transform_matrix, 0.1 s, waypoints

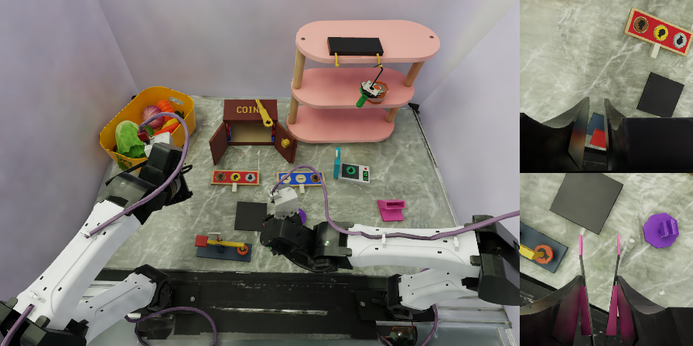R 148 -4 122, 67 31 -67, 42 -91 0, 36. L 230 252 189, 66 10 -74, 29 -95 13, 15. Camera -144 44 846, 55 1 -83, 2 -100 1
right matrix: 0.614 0.419 0.669 0.148 0.280 -0.908 0.311 -0.004 0.738 -0.004 -0.675 0.122; gripper: 0.036
left matrix: 0.690 0.293 0.662 0.230 0.304 -0.947 0.102 0.252 0.657 0.131 -0.742 0.189; gripper: 0.015

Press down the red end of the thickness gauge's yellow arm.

right matrix: 0.638 0.436 0.635 0.104 0.323 -0.900 0.293 0.005 0.699 0.018 -0.715 0.092; gripper: 0.035
left matrix: 0.694 0.441 0.569 0.215 0.423 -0.889 0.172 0.252 0.582 0.122 -0.804 0.180; gripper: 0.009
